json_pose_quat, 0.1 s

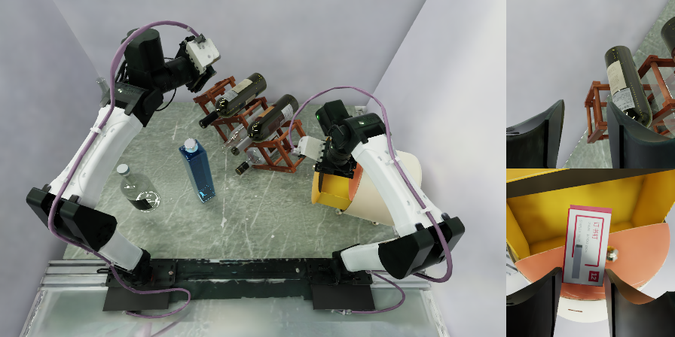R 254 -301 239, 28 -21 -94, 91 -25 32, 38. L 447 90 430, 71 -69 -14, -63 -54 -57, 40. Camera -126 -3 854, 52 -4 -85, -1 -100 4
{"right": {"position": [0.254, -0.301, 0.239], "rotation": [0.170, 0.789, 0.588, 0.047], "gripper": 0.038}, "left": {"position": [0.447, 0.090, 0.430], "rotation": [0.052, 0.583, -0.479, 0.655], "gripper": 0.040}}

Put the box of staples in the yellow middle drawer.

{"right": {"position": [0.256, -0.300, 0.212], "rotation": [0.168, 0.780, 0.601, 0.040], "gripper": 0.018}, "left": {"rotation": [0.052, 0.583, -0.479, 0.654]}}
